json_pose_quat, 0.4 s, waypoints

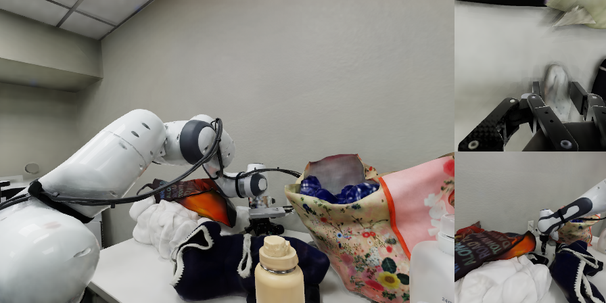R 716 30 15, -7 -6 -100, -67 74 0, 42. Camera -74 -425 437, 79 61 -2, 61 -79 -6
{"arm": {"position": [0.716, 0.030, 0.015], "rotation": [0.046, 0.357, -0.933, 0.017], "gripper": 0.042}}

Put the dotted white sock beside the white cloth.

{"arm": {"position": [0.712, 0.028, 0.013], "rotation": [0.043, 0.353, -0.935, 0.014], "gripper": 0.000}}
